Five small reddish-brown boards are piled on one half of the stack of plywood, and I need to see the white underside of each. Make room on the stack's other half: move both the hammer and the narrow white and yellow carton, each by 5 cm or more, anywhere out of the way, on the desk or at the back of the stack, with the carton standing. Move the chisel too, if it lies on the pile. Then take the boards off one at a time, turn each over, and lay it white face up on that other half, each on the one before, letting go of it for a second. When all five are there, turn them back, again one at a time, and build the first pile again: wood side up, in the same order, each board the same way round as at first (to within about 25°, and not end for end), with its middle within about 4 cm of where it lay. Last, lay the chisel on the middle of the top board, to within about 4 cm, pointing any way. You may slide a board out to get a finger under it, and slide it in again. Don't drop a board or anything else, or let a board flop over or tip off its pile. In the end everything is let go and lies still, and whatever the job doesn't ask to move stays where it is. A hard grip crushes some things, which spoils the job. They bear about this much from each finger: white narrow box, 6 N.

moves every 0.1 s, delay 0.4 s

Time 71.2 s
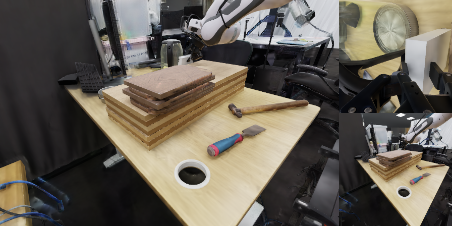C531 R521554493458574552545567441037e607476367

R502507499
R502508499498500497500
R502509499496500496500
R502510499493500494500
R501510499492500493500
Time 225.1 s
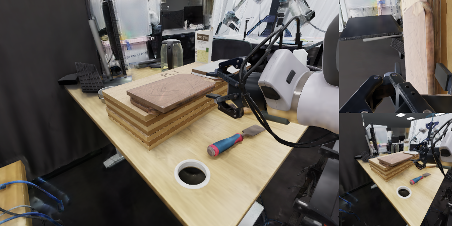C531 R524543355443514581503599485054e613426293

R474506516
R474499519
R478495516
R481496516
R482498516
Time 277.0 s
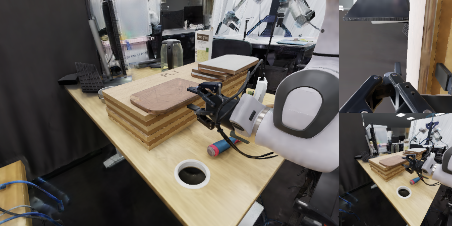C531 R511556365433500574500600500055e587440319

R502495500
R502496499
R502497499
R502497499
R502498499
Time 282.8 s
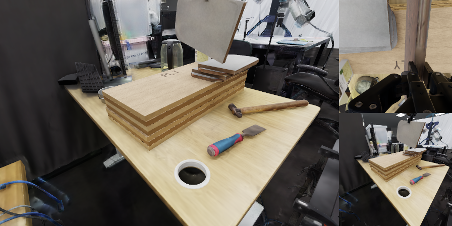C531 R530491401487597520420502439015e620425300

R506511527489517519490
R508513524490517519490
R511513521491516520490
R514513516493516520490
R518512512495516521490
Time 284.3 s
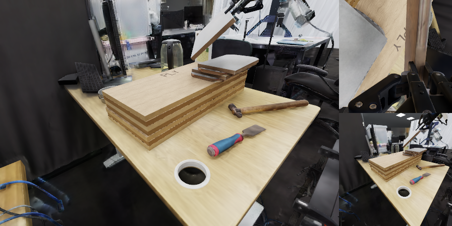C531 R551503416431568525431428504015e633425293

R529515496509514522490
R528515498510514522490
R527514502512514523490
R526513506513514524490
R527514513514515523490
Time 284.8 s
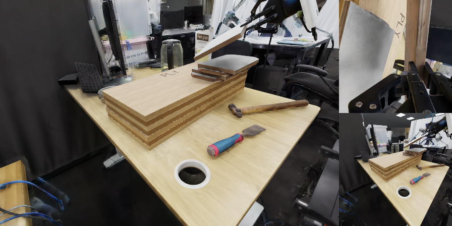C531 R565515412424547544454412514015e641426289

R529518520515516522490
R526523526514514517490
R523528529512513513490
R517522530509509506490
R511522529507506501490
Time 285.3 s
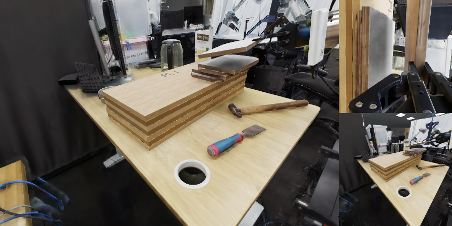C531 R574525407423520561484402511015e643427291

R507519528507504499490
R506510528508503499490
R504507528508502499490
R502506528507501498490
R501505527507501498490
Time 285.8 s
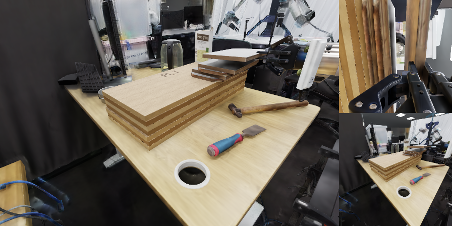C531 R579536407429504571501400507015e633426307

R500504527507501497490
R500502525507501498490
R499503525506501497490
R499505525506501497490
R498507526506501497490
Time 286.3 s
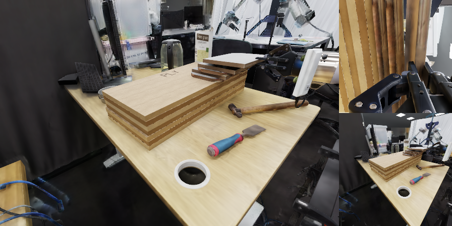C531 R580541409430503572502400506015e626428316

R499507525506501497490
R500506525505501497490
R500504524505501497490
R501503523505501497490
R501502523505501497490
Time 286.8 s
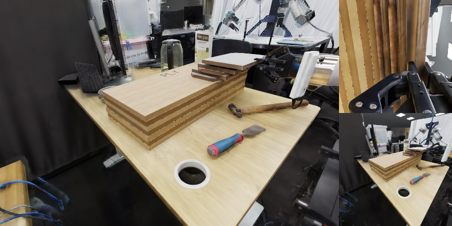C531 R580542409430501572503400505015e623429319

R502502522505501497490
R501502520504500497490
R500502514503500497490
R500501507
hold
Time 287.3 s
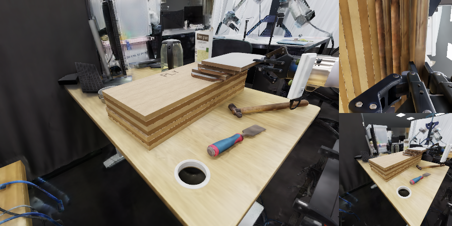C531 R579543411431501572503400504015e621430321

R502500498
R502500498
R502500498
R502500498
R502500498
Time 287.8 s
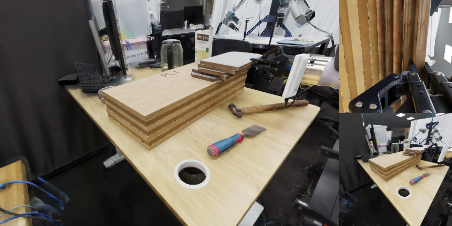C531 R579543416431500572500400500015e618432325

R502500498
R502500498
R502500498
R502500498
R502500498500500500540
R502500498500500500540
R502500498500500500540
R501500497499500501528
R499500496499500501515
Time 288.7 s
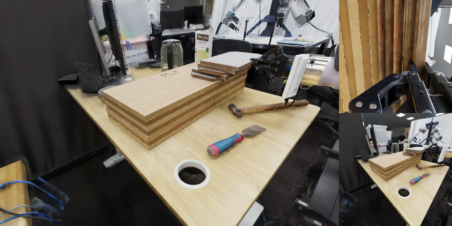C531 R579543416431500572500400500015e618432325

R498499497
R498499498
R498499499
R498500500
hold
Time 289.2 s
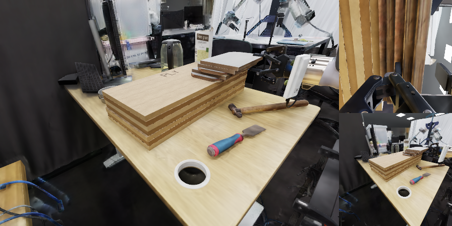C531 R580544416431501573499400500055e618431324

R498501500
hold
hold
R504500497
R508500493
R511500491
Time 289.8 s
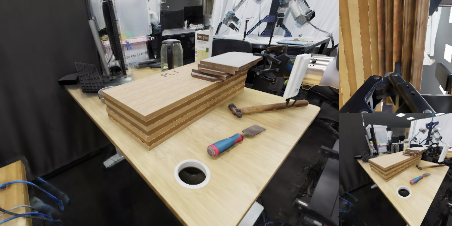C531 R580543415431500573500400500054e618431324

R511499492
R511497492
R510496491
R510496490
R511496489
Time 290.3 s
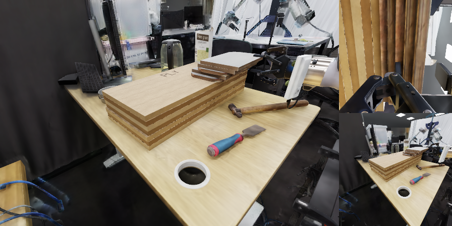C531 R580544414432501573500400501054e619431324

R511496489502498500500
R509496490502498500500
R507495492503498500500
R504495494503498500500
R503495495503498500500
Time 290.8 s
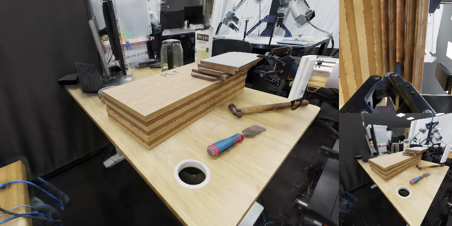C531 R583545412432502574500400502054e620431323

R503495495503498499500
R503495495503498499500
R504496496
R503497498
R502498499
